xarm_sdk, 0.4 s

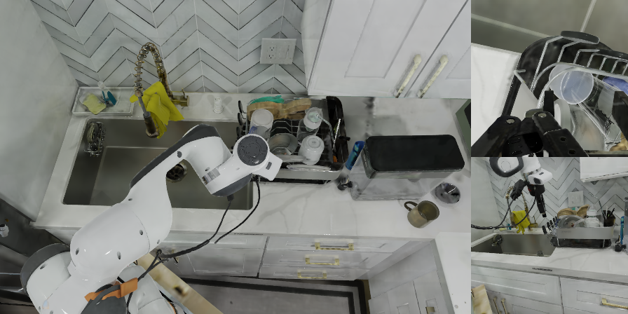R 516 47 223, 35 27 -90, 51 75 42, 50. Camera 54 -250 1178, 41 30 -86, 60 -80 0
arm.set_servo_cartesian([516.4, 46.7, 223.0, 154.7, 7.1, 142.0])
arm.set_gripper_position(483)

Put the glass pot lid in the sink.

arm.set_servo_cartesian([594.4, -41.7, 244.8, 154.5, 0.9, 126.7])
arm.set_gripper_position(488)
